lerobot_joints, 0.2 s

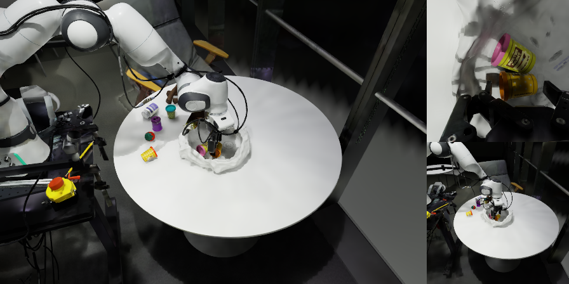R joints 7 58 -10 -88 13 147 23, 679 -18 32, 0 -1 -100, 52 85 0, 82. Camera 452 -835 901, 18 69 -70, 97 -26 0
{"j1.pos": 6.9, "j2.pos": 58.5, "j3.pos": -9.5, "j4.pos": -88.2, "j5.pos": 12.5, "j6.pos": 146.9, "j7.pos": 22.6, "grip.pos": 99}

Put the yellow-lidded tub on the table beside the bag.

{"j1.pos": 6.4, "j2.pos": 59.2, "j3.pos": -9.1, "j4.pos": -87.2, "j5.pos": 12.8, "j6.pos": 146.7, "j7.pos": 22.5, "grip.pos": 99}
